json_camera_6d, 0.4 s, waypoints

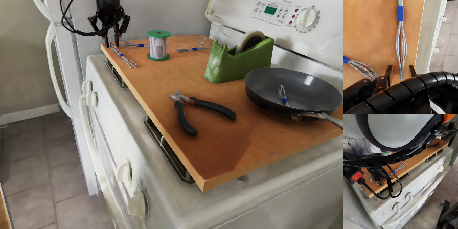R -206 -245 800, -5 83 55, -86 25 -45, 32. Camera 336, 5 -83 -56
{"arm": {"position": [-0.206, -0.245, 0.800], "rotation": [0.515, 0.497, -0.698, -0.856, 0.251, -0.453], "gripper": 0.032}}

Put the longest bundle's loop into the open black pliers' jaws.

{"arm": {"position": [-0.161, -0.209, 0.736], "rotation": [0.519, 0.495, -0.697, -0.853, 0.258, -0.453], "gripper": 0.034}}
